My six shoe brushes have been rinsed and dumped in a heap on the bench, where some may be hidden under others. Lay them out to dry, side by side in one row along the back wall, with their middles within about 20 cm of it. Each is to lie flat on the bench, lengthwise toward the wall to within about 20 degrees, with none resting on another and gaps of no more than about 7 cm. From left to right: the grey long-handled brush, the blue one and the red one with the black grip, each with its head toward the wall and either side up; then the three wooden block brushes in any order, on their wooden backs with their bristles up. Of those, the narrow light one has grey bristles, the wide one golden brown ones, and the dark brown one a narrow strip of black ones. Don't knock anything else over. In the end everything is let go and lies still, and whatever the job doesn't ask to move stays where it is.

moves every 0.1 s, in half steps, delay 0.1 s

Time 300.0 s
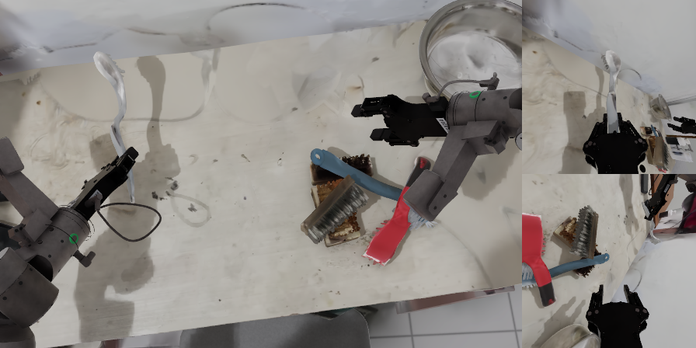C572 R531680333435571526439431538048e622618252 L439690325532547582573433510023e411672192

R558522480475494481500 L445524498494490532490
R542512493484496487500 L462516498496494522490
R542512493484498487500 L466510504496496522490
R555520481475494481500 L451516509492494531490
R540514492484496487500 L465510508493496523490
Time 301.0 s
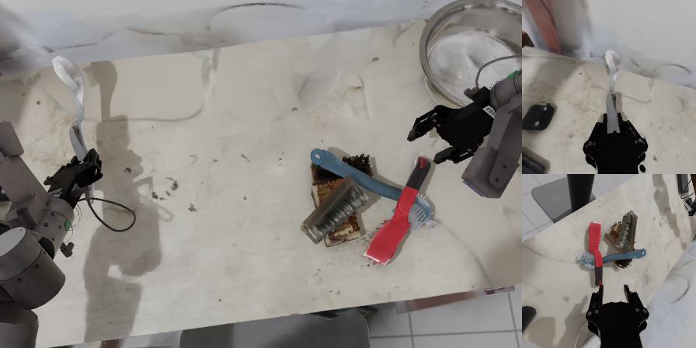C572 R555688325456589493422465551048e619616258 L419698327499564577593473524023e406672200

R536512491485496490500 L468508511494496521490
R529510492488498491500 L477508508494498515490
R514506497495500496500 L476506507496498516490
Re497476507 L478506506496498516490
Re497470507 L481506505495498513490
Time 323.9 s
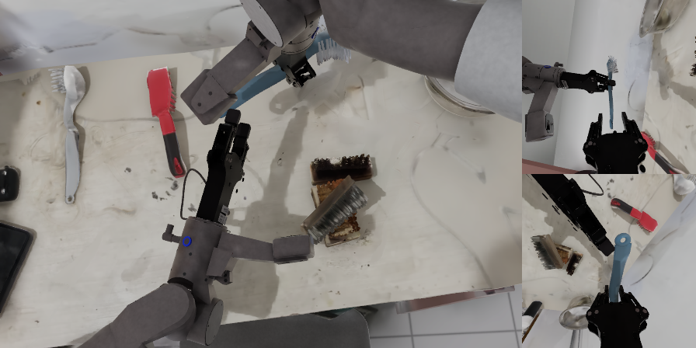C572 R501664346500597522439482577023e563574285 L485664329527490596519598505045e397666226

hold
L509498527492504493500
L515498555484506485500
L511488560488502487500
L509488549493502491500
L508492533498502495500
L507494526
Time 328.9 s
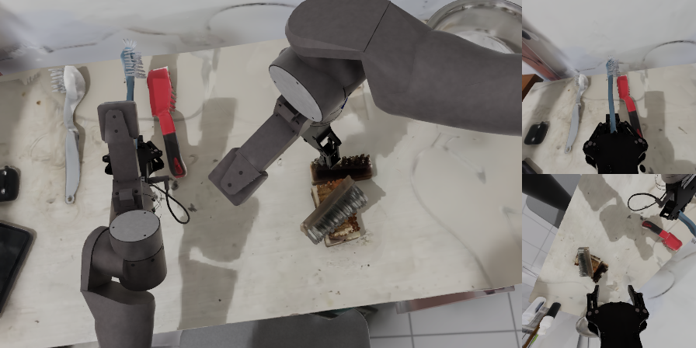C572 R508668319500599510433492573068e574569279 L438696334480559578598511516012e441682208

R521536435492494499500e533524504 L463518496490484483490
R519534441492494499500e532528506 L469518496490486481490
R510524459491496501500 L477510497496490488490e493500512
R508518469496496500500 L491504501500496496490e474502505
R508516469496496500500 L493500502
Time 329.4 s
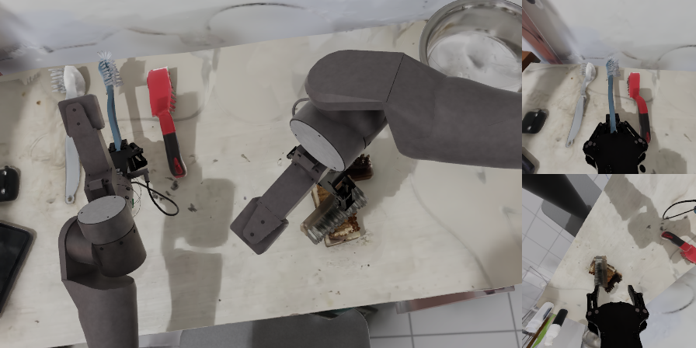C572 R512675307500600504429497571068e581572280 L432700333481567572597500526012e443682211

R511518468
R508516475496498499500
R508512480 Le468500505
R507510483e513518505 Le461500506
R506510485497498501500e516520504 L496498500
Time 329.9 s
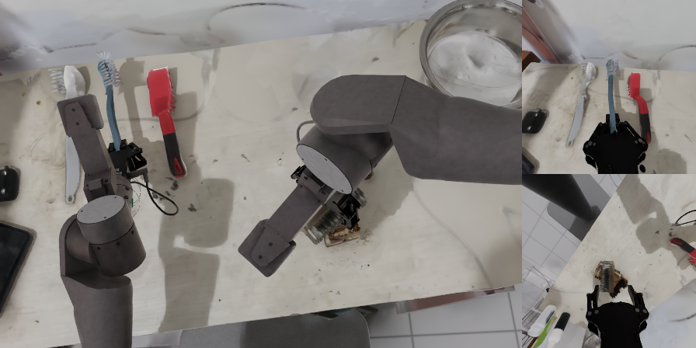C572 R514678301500600502428499569068e582573280 L432700333481567572596499526012e439682211

R500508483
R503508486 L503502499
R503508486498500499500 Le458496507
R504506491 Le458496507
R502502494 L496498500
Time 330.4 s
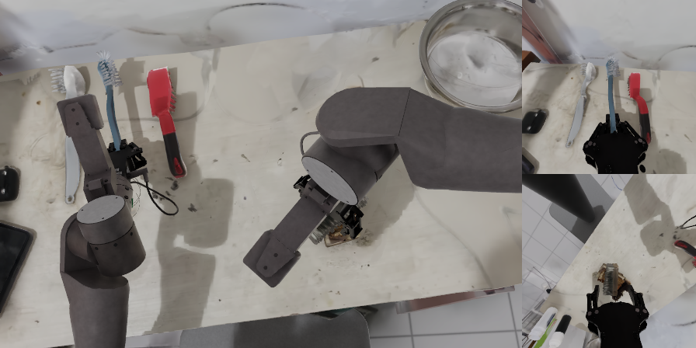C572 R515680298500600501427499569068e584576280 L431700333481567572597500526012e435682212

hold
L503502499
hold
hold
hold
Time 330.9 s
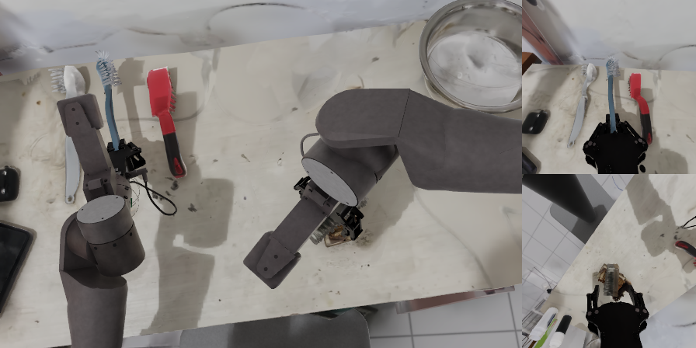C572 R515681298500600500427500569068e584576280 L431700333480567572597500526012e433682212

hold
hold
hold
hold
R500528500 L500518500
R500550500 L500532500
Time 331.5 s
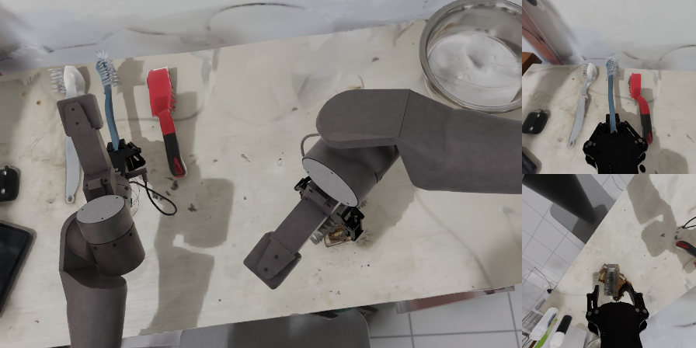C572 R515681298500600500427500569068e584576281 L431700334480566572596500526012e432682212

R503556499 L501538496
R502544501e499540519 L501532496e472496495
R500536500e502538516 L501524496e470496499
R497530497 L497518497
R497524501 L500512500
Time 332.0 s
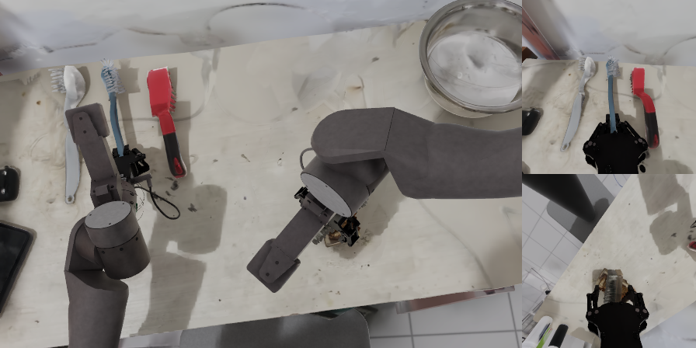C572 R515692298500600500427500569068e583584284 L431707333480567572596500526012e427681211

R499518502 L501512498
R499516502 L501510498
R499516502e504522506 L501510498
R501516503e506526507 L501512498
R497512501 L501512498e484496502
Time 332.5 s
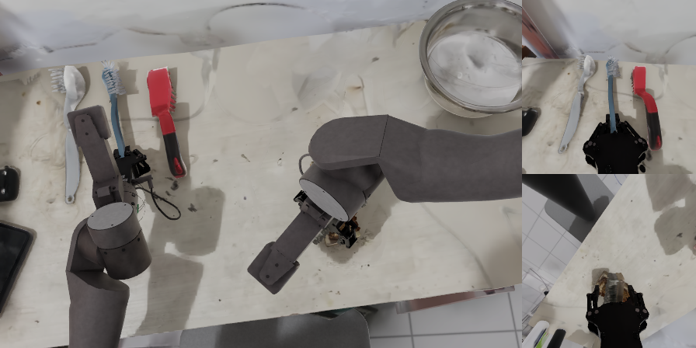C572 R515697298500600500427500569068e583587286 L431709334480566572596500526012e426681210

R497506501500500500460 L501512496498500499518e484496502
R499504504500500500460 L501512496497500501518
R499502504500498500460 L501506498497500501515
R499500504502498501460
R499500502502500501460
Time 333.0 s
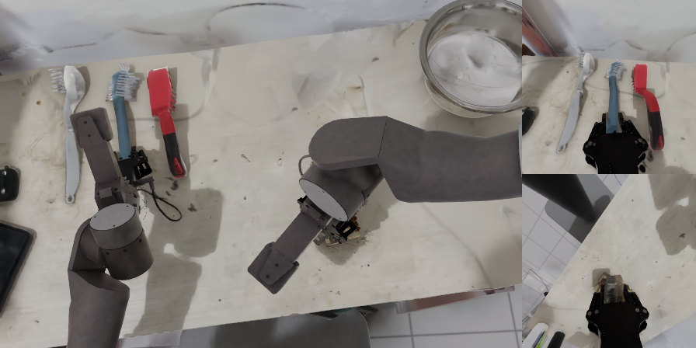C572 R515698298500600500427501569041e583589286 L431710333480567572596501526028e424680211

R499500502500500500460
hold
hold
hold
hold
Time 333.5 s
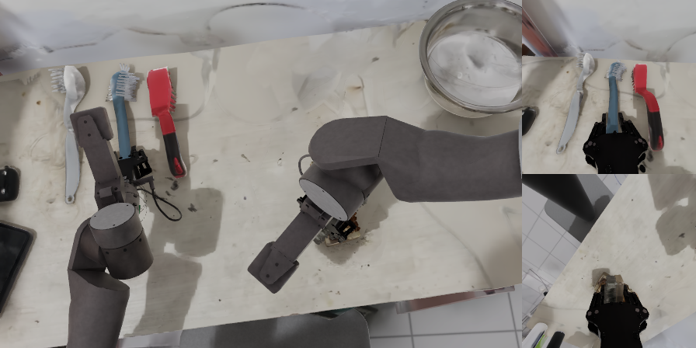C572 R515698298500600500427500569041e583589286 L431710333480567571596501526028e424680211

R498474499
R497448501
R484432513500506506490
R472430521496510509490
R479456520497508507490
R469468529496512509490
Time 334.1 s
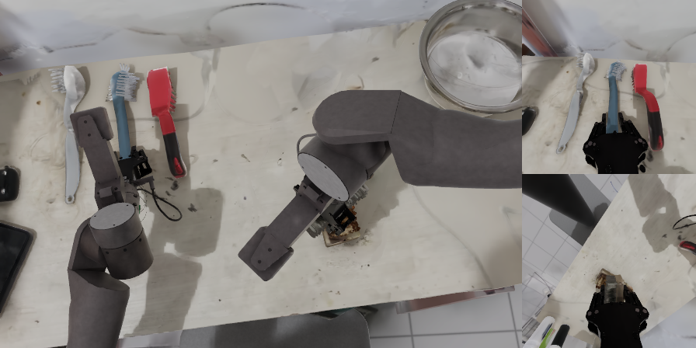C572 R513686299497600497430500571041e585585284 L431710333480567571596501526028e424680211

R455468532490520513490
R457472532495516513490 Le489498500
R457474532492516514490 Le487496501
R450472534489520517490
R456474534492518514490
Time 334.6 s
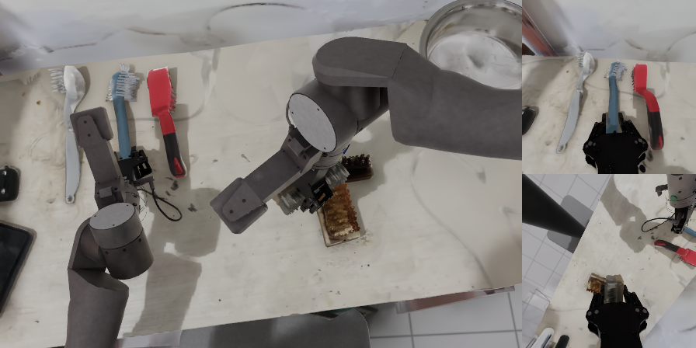C572 R503679306486599491441499581041e584586285 L431710333480567571596501527028e423680211

R457476532492518514490 L503478488
R449472536490522515490 L507456477
R457476532490518513490 L508456480
R455474532490516513490 L511454483506500496500
R449470536490520515490 L513448484511498494500e494498483
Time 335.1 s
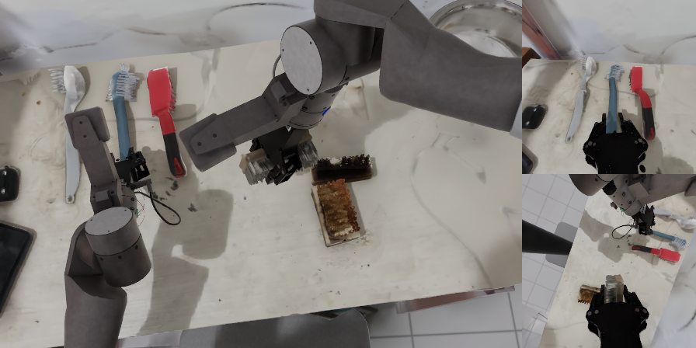C572 R492673314472595486456500590041e580590288 L432703330480567572596501526028e424680209

R457474532492518514490 L512454485510498496500e491496486
R455476532492518514490 L516464493517498496536
R449472536490522515490 L522468500524496493536
R455474532490518513490 L520478497518498492524
R457476532490516513490 L522480500520498493506
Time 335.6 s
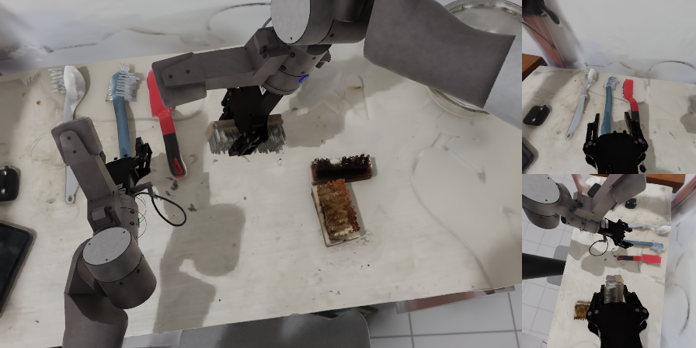C572 R480666323458589485472503596041e576593290 L435692329480556581595492529060e423679205

R449472536490520515490 L522472504527496491500
R457474532492518514490 L523484501521498491500
R455474532492518514490 L522484500521498491500
R449472536489522517490 L523476503525496491500
R456474530490516513490e477528508 L522486500520498493500
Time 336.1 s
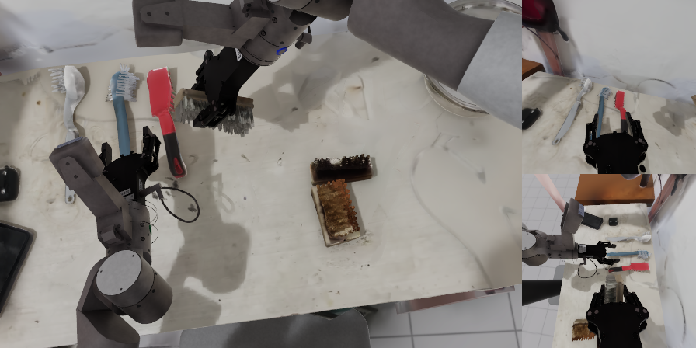C572 R469660331445582486487508599041e570597292 L440685331481538591593478529063e422678200

R458476531490516513490 L522486500521498491500
R445470534489520517490 L523480503525496491500
R456476530490518513490 L521486502518498492500
R456474530490518513490 L523486503519498490500
R449470536489522517490 L522476504526496489500
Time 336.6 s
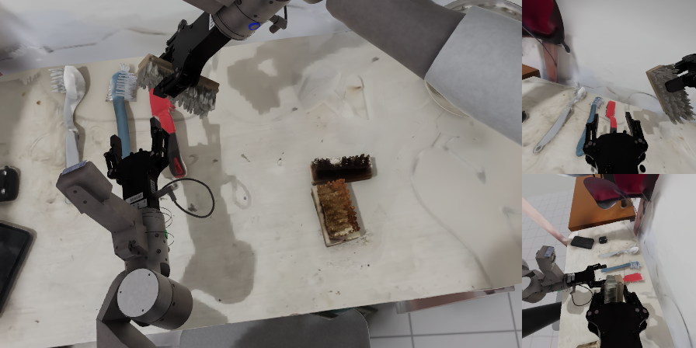C572 R458654339433574489502516599041e564603294 L444678332480519596591467526063e424678197

R458474531490516515490 L523486503521496491500
R458476529490516513490 L521488502521496491500
R449470536490522515490 L524478505526496489500
R455472527490518513490 L520484504521498491500
R478486511494506509490 L522480504523496490500
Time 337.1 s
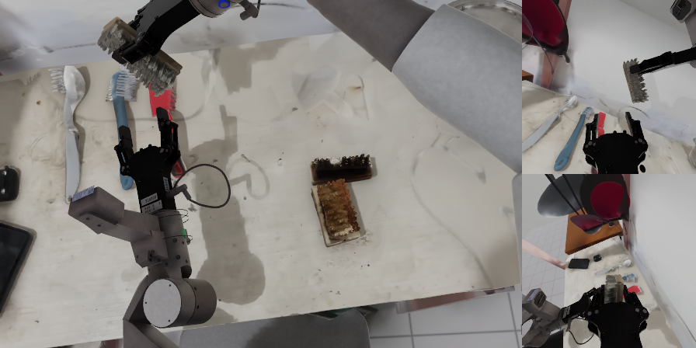C572 R447647347423564496516526595041e556606295 L449672333477499597587455520063e428679198

R494496504 L523470507530494488500
L529472507531496487500
L523478507526496489500
L519482506521496491500
L511490504512498496500e493504529
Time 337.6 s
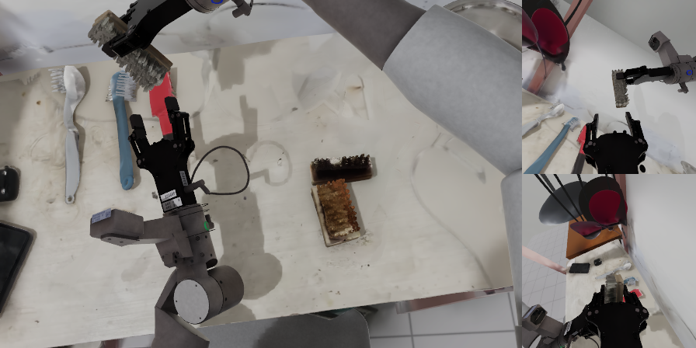C572 R445646348422562496517528595041e554607295 L454664334471477593582443511063e435681203

L509494504510500496500e484502528
L509490504510500496500
L509492504510498496500
L509490504511498494500
L509492504511498494500e496502531
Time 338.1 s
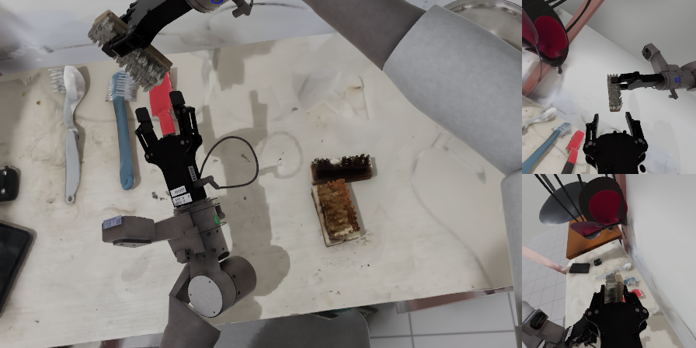C572 R445646348421562496517528595041e554607295 L456661335469468590580440506063e435682208

L509490504510498496500e491500533
L506494502507500498500
hold
L497504501
L497504501
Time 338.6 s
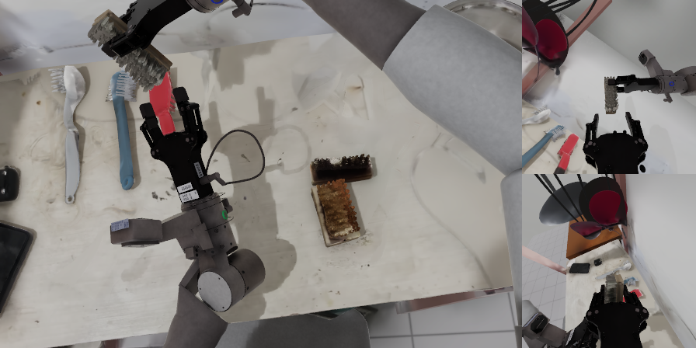C572 R445646348421562496517528595041e554607295 L458659335468463587578438503063e435682212

L498504499
L498504499
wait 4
L492488525498496499500
L484476552498492499500
L481470553501492498500
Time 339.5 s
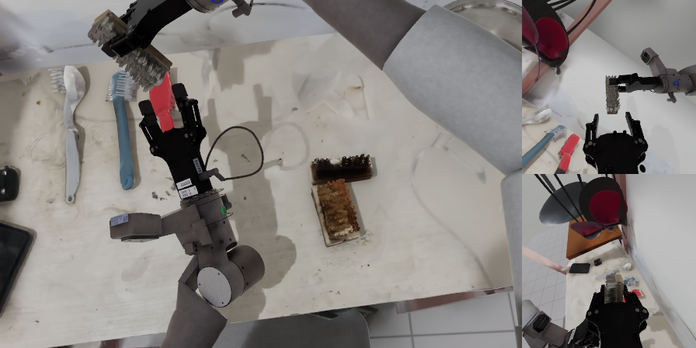C572 R445646348421562496517528595041e554607295 L457660337467464587578438504063e435682213

L483476543502494501500e492496553
L487484532e480494544
L492484525
L497490512500500500460
L500496504500500500460
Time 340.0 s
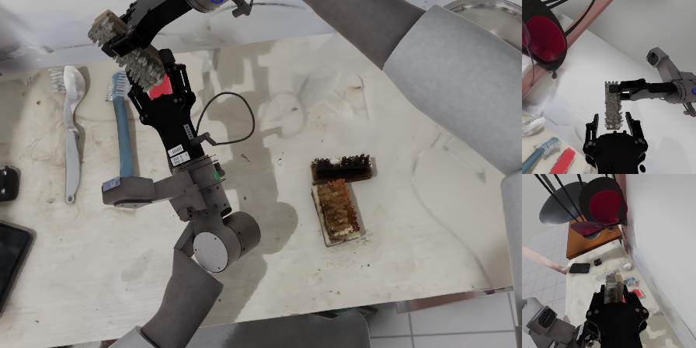C572 R445646348421562496517528595041e554607295 L453655347463464586578437507058e435681224

L500498500500500500460
L500498500501500498465
L500498500501500498465
L500498500500500500465
R502500501500500500526
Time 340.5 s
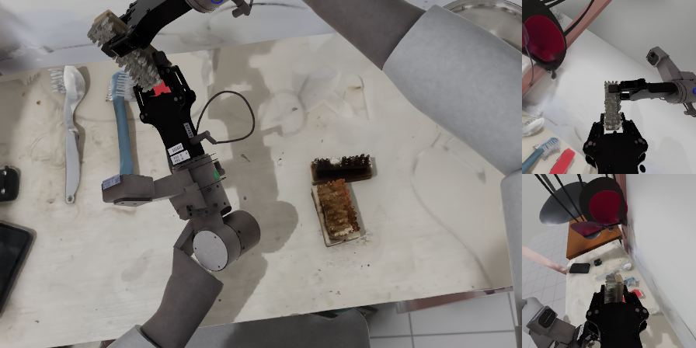C572 R445646348421562496517528595041e554607295 L453654347463464586578438507036e435681225

R502500501500500500526
R502500501500500500523
R502500501501502498506
R500500500
hold
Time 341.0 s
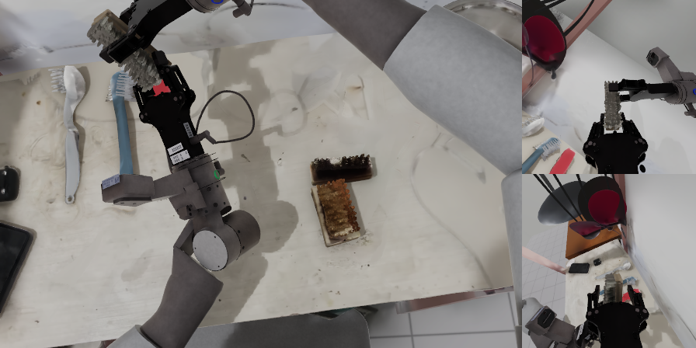C572 R445646349422562497518527595065e555607295 L453654347463464586578437507036e435681225

hold
R523482501
R547462501
R555454507 Le481496514
R557490497504498501492 L504510500492502503490e471496508
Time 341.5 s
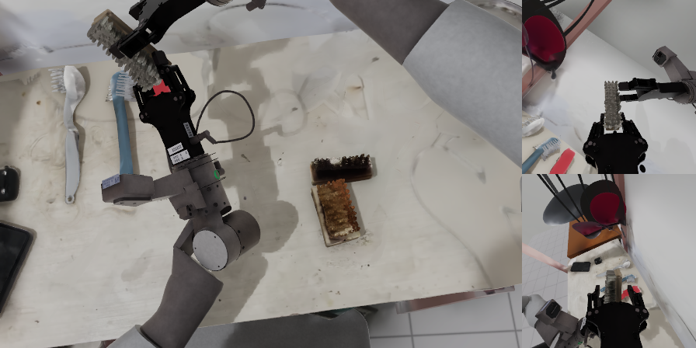C572 R450642348422562496517528595065e560606294 L453655347463465586577437508036e434681225

R559524487504494500492 L508518501484506507490
R564546485503494497494 L509526499480508507490
R543534489 L506520496485506505490
R545534490503498499500e545526490 L506520496486504507490
R553538485504496500500e553530487 L508526497482506508490
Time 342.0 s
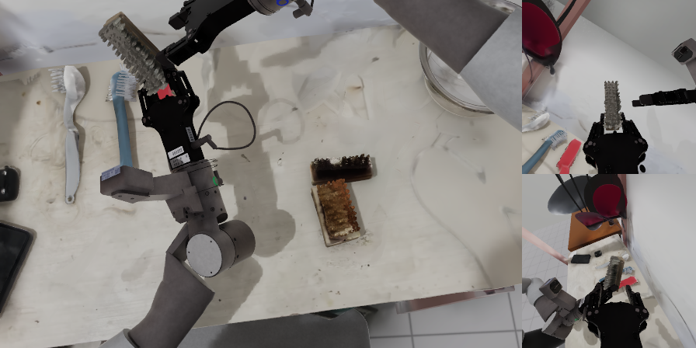C572 R462645346422562495514525596058e572606293 L455658347468473591581442511036e429680224

R562542484504496500500 L506530496477506508490
R544530487 L504518495485504505490
R544532487503496499500 L504518495487504506490
R552538484504494500500 L506528496482506508490
R564548485505496498500 L506530496477506508490
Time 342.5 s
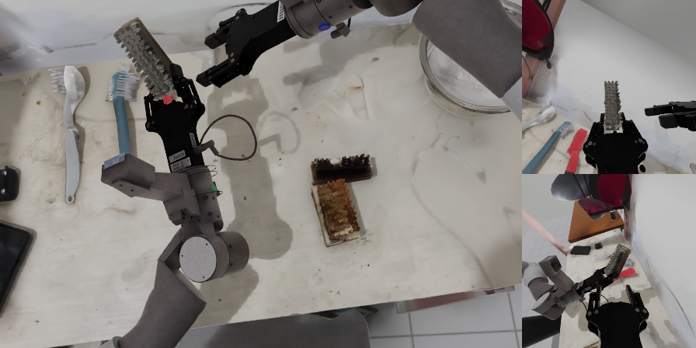C572 R475653343422562495509520598058e584611289 L457664347475486596585450515036e426680222

R544534487 L504520495485504505490
R544534487503496499500 L504518495487504506490
R552538484504494500500 L506528496482504508490
R566548485503496497500 L508528497479506509490
R544532487 L505518498485504505490
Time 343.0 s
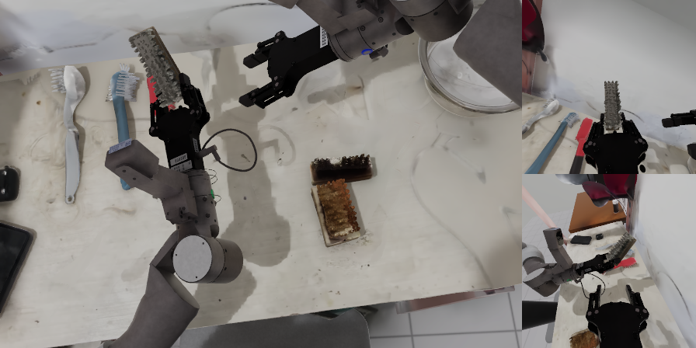C572 R489662339423563494505516599058e594614284 L459671347480501598589458518036e423680221

R544532487503498499500e528522479 L503516497487504506490
R552538484504494500500e534524473 L503522497482504508490
R562544484503496499500 L503526497479504509490
R543530489 L501514498487504506490
R544532487503498499500 L500514500486504507490
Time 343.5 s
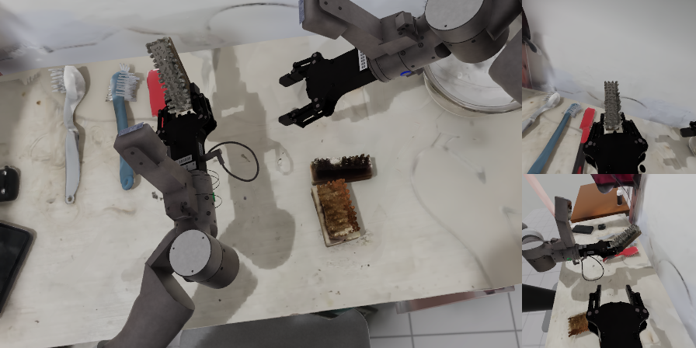C572 R501670336423564493501513599058e602618278 L462676346485515598592466520036e422679221

R552538484504494500500 L503522499483504510490
R563546482505496498500 L503522499481504510490
R544534487 L503514499487504506490
R544532487503498499500 L503512499487504506490
R552538484503494499500 L503522497482504508490
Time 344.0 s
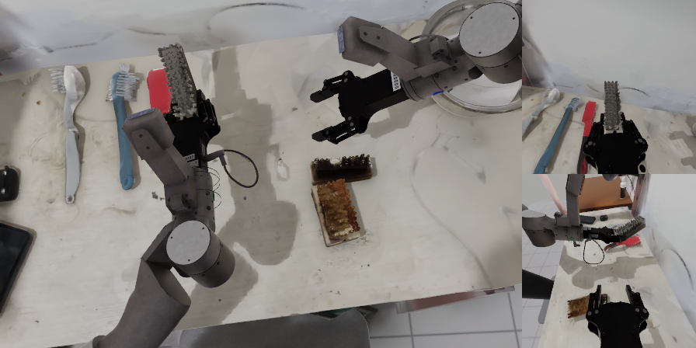C572 R513678333424564493498508600058e608619272 L463682345488528595595474519036e421679223

R563546482503496499500 L503522499479504509490e515504506
R545534490 L504512501487502506490e516504502
R546534488503498499500 L504514500488502504490
R553536487505496498500 L505526498482506508490
R564546485503496497500 L503526499479506509490
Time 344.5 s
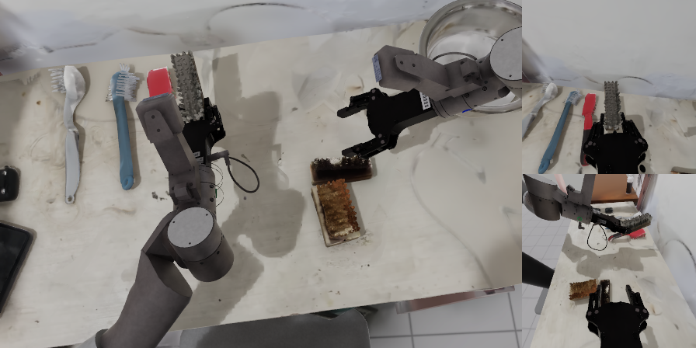C572 R525686330424565492493504600058e612620267 L465687345491542590597483518036e424679225

R543532489 L500514500487502506490
R541532488501498498500 L502512501489502506490e522504504
R544530487504498500500 L503518499486504507490e526504506
R548534489503500499500 L503520499487502506490
R536528491501498498500 L501516498487502506490
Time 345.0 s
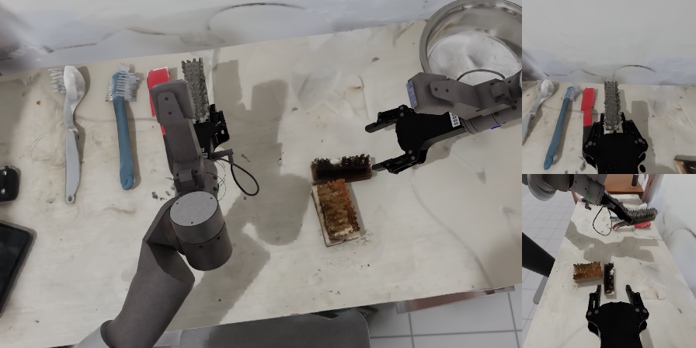C572 R535693327425565491489501599058e615621262 L467692344492552585598490515036e428680227

R527522491 L500510500490502504490
R521516495503500499500 L499506502494500504490
R514510497 L500512500491500505490
R505506498 L503516499489502506490
L500514500489504506490
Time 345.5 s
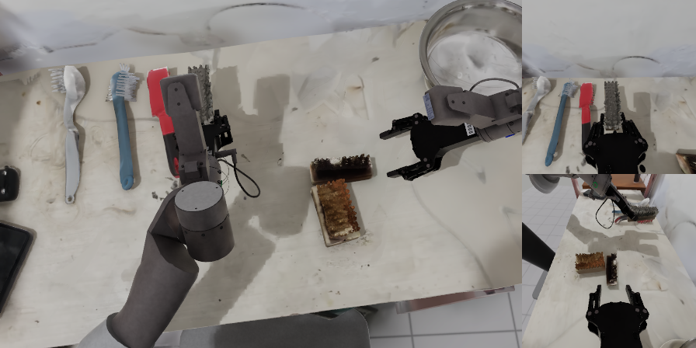C572 R542697325425566491488500599058e617622260 L468696344493560579599495513036e431680229

L500512500489504506490
L499512502489502506490e520500510
L501510503491500505490e520500510
L497506501
hold
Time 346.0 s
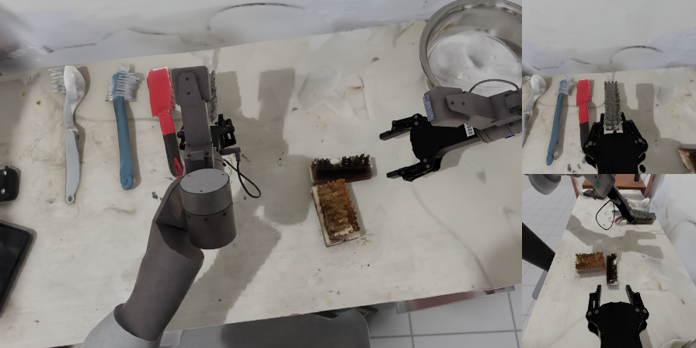C572 R542697325426566492488500599058e617622260 L469699343493567574599499510036e434680231

hold
hold
hold
hold
hold
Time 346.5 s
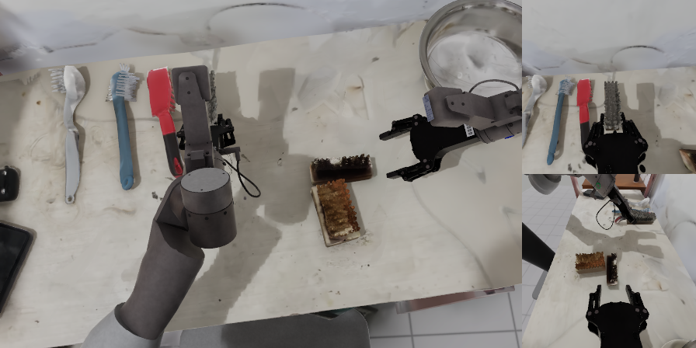C572 R542697325426566492488500599058e616622260 L469699343492567574599500511036e434680231

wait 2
R479518498 L500518500
R463534496 L500532500
R457536489 L499536497
R465528490 L499530497
R473522493 L501524498
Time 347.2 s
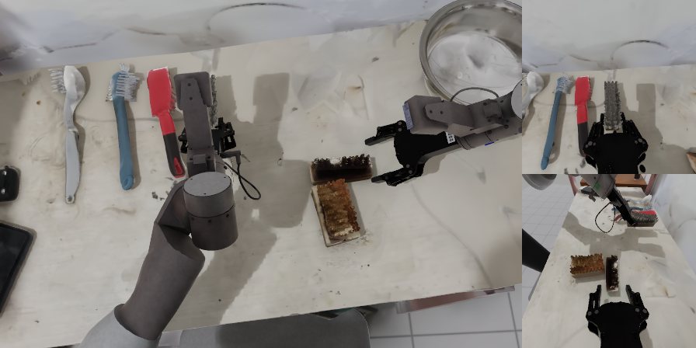C572 R536703325426566492489499599058e615624262 L468704344491567574599500511036e433680231

R476520495 L501518498
R482516497 L501514498
R486512499 L501512498
R487512499 L501512498
R487512499 L501512498
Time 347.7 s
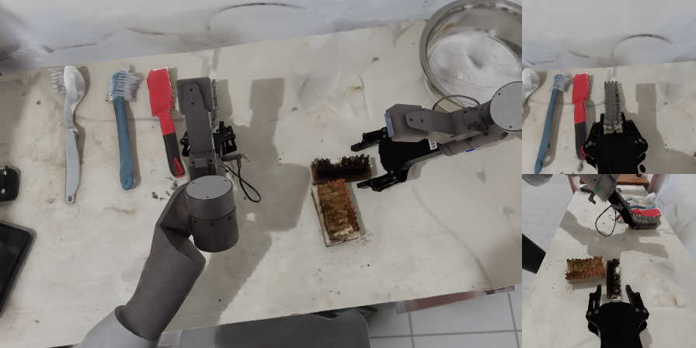C572 R531707324426566492489500599058e613626264 L468707344491567574599500511036e432680230

R488510497 L501512498
R492508499 L501508498
R494504500498500499460 L501506498498502499514
R496504500500500500460 L501506498500502500513
R497500501499500502460 L500504500500500500511
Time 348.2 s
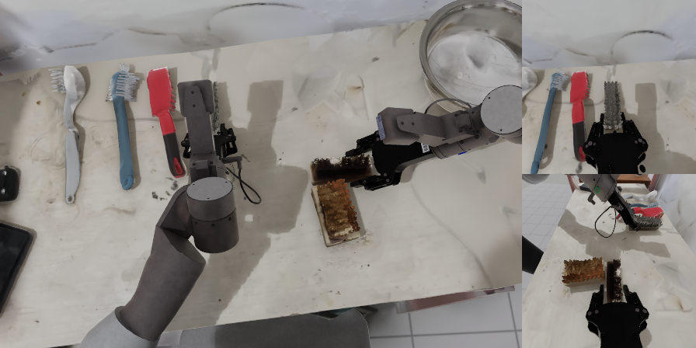C572 R529709323426566491489500599046e612627265 L469709344492567574599500511036e431680230

R498500499499498502468
R498500499500498500468
R497500501500500500468
hold
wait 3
R500478504 L500474485
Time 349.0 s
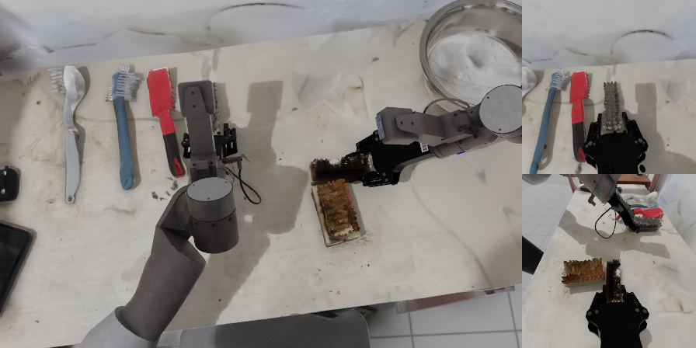C572 R529709323425566491488500599033e611627266 L469709344492567574599500511047e431680230

R500456506 L501446470
R497436512502504501490 L494422478
R496432511502508501490 L479418487503504499500
R492450514502516501490 L453438499507508498523
R489468517504522501490 L436462505509510499523
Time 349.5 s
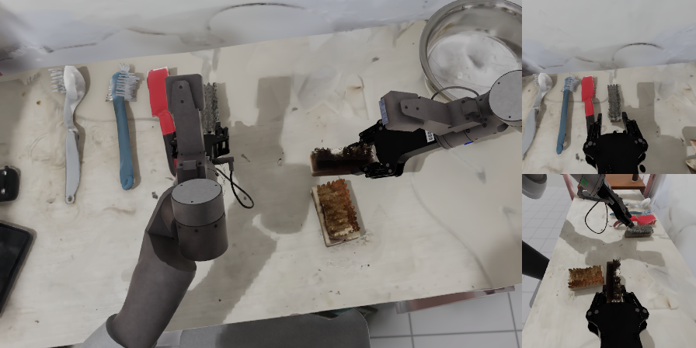C572 R529700324426566492491502600033e614624264 L467697339492567573600501509047e433680228

R490482509502518501490 L430480502506510502515
R488488508500520500490 L434478499511512500500
R487494512500524500490 L430478498513516499500
R487496512502524501490 L420480496513518501500
R486498514502530501490 L449488497508510501500e418460478
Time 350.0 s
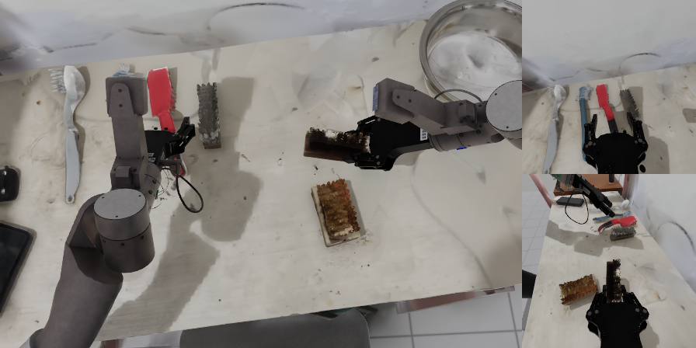C572 R526696329426567510514500599033e617622259 L450690340505560580600498496069e411675222

R483498517500536500490 L477496497
R480500513499536502490
R477498515499536502490e502522490 L502496501
R479500515500538500490e498526493 L502496501
R475498514500538500490
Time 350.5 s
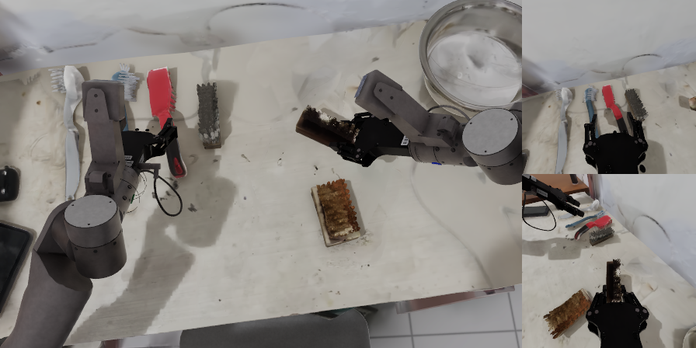C572 R522696335434567535547499589033e618624257 L446689339506558581600499493069e402671220

R474502511499534502490
R475498514501534503490
R476500516500536500490 Le489492506
R473500515500536500490 Le489492506
R471498514501536503490
